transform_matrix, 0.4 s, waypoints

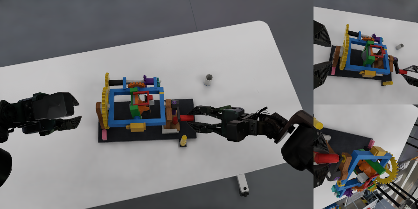R 450 -187 159, 40 76 -51, 86 -12 50, 19. L 472 127 316, 29 -45 -85, -95 -3 -31, 29. Camera 149 -28 1099, 36 -7 -93, -18 -98 0
right matrix: -0.318 0.859 0.400 0.450 0.638 -0.119 0.761 -0.187 0.702 0.497 -0.510 0.159; gripper: 0.019
left matrix: -0.117 -0.950 0.291 0.472 -0.895 -0.026 -0.446 0.127 0.431 -0.312 -0.846 0.316; gripper: 0.029

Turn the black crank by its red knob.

right matrix: -0.319 0.859 0.400 0.450 0.636 -0.119 0.763 -0.187 0.703 0.497 -0.508 0.160; gripper: 0.005
left matrix: -0.118 -0.949 0.291 0.472 -0.894 -0.026 -0.446 0.127 0.431 -0.313 -0.846 0.316; gripper: 0.030
